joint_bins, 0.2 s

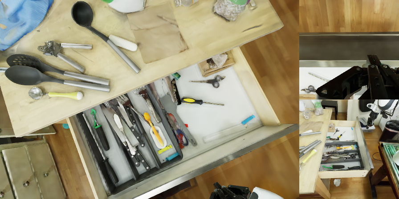R joints -24 -13 -25 -158 6 153 -58, 289 -298 23, 18 0 -98, -5 100 -1, 4. Camera 533 -155 622, 15 -5 -99, -32 -95 0

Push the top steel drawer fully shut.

135 148 124 119 142 151 115 0
